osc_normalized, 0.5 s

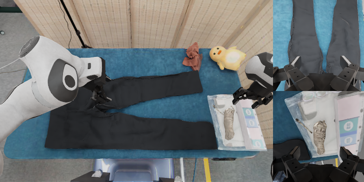R 486 -511 159, -34 5 -94, -15 -99 0, 85. L 467 138 271, 7 -42 -90, -99 -16 0, 85. Camera 235 3 852, 38 3 -93, 8 -100 0

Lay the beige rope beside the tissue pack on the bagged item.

done
